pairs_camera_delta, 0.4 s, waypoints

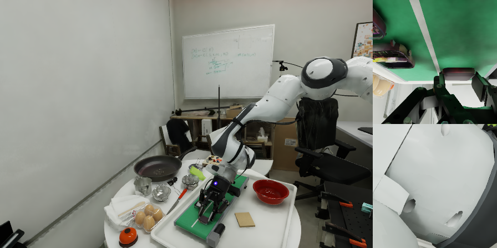R 76 370 742, -49 78 -39, 74 14 -66, 43. Camera 604, -4 -97 -24

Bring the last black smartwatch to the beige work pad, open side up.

position x=+1 y=-14 z=-4 rotation rx=+0.3 ry=+0.0 rz=-0.3 grip=-40
